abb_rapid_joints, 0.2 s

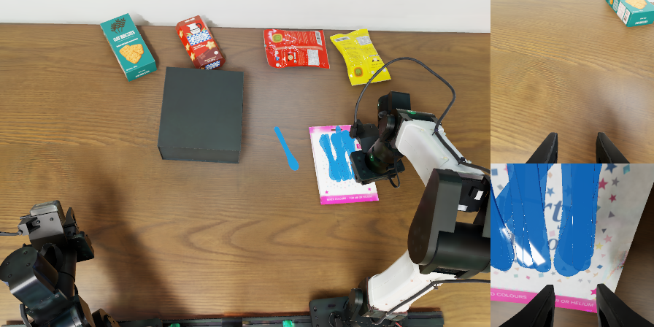R joints -13 104 63 -52 0 -21, 289 -320 42, -4 1 -100, 14 -99 -1, 28. L joints 26 24 12 -17 18 8, 234 311 141, 88 10 -46, 12 -99 1, 25. Camera 31 45 924, 33 -10 -94, -11 -99 7
T_ROB_R: MoveAbsJ [-12.7,103.6,62.8,-51.6,-0.1,-20.7], vmax, fine, tool0;
T_ROB_R: g_MoveTo 28.2;
T_ROB_L: MoveAbsJ [26.2,23.9,11.6,-16.9,18.3,8.3], vmax, fine, tool0;
T_ROB_L: g_MoveTo 24.8;

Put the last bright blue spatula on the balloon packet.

T_ROB_R: MoveAbsJ [-11.3,100.0,71.6,-62.7,-0.2,-20.7], vmax, fine, tool0;
T_ROB_R: g_MoveTo 28.4;
T_ROB_L: g_MoveTo 25.1;
